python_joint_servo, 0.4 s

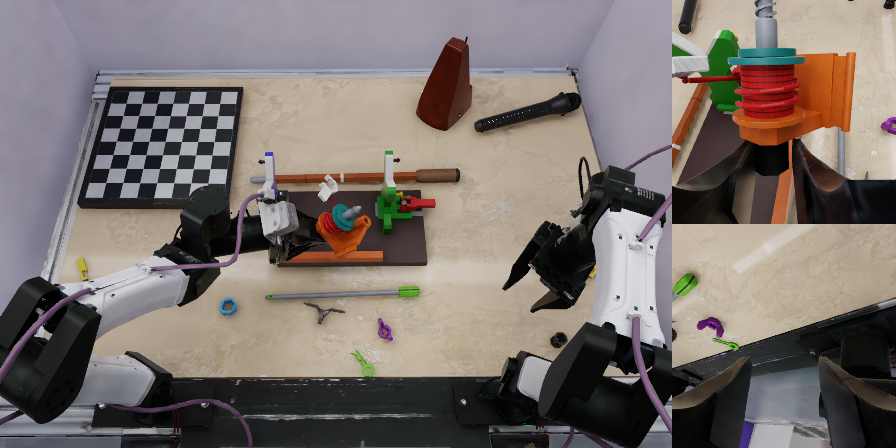R joints -22 70 58 -80 -13 17, 149 -311 136, 5 22 -97, -62 -76 -20, 51. L joints -31 77 29 37 46 18, 254 23 158, 23 -96 -14, -96 -21 -17, 25. Camera -165 -13 957, 48 1 -88, 0 -100 -1
right.servo_j([-0.379, 1.222, 1.011, -1.390, -0.227, 0.292])
right.gripper.move(0.051)
left.servo_j([-0.536, 1.350, 0.509, 0.642, 0.797, 0.313])
left.gripper.move(0.025)

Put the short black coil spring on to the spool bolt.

right.servo_j([-0.615, 1.224, 0.923, -1.309, -0.116, 0.090])
right.gripper.move(0.049)
left.gripper.move(0.013)
